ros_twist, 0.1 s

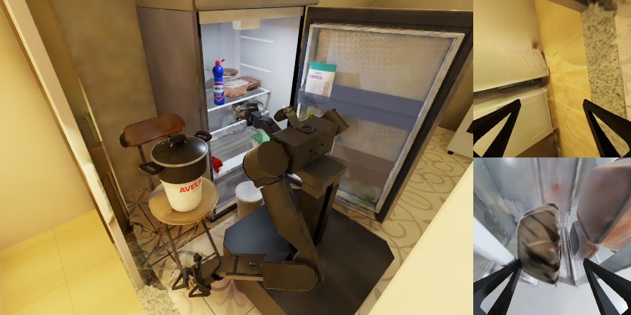R 590 -265 614, 92 -39 -3, 3 0 100, 99. L 40 558 298, 32 80 -50, -19 -47 -86, 99. Camera -443 701 1224, 63 -53 -56, -64 -77 0

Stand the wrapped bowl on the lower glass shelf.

right_twist: {linear: {x: 0.029, y: -0.005, z: -0.002}, angular: {x: 0.00, y: 0.00, z: 0.00}}
right_gripper: {position: 0.100}
left_twist: {linear: {x: 0.000, y: 0.000, z: 0.000}, angular: {x: 0.00, y: 0.00, z: 0.00}}
left_gripper: {position: 0.100}
